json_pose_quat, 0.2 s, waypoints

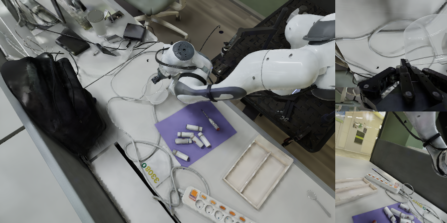R 471 -395 150, -2 -43 -90, 100 4 -4, 4. Camera 835 95 983, -29 -35 -89, -75 66 -1
{"arm": {"position": [0.471, -0.395, 0.150], "rotation": [0.148, 0.672, 0.706, -0.167], "gripper": 0.004}}

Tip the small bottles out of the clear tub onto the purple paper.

{"arm": {"position": [0.480, -0.437, 0.138], "rotation": [0.223, 0.642, 0.701, -0.215], "gripper": 0.000}}
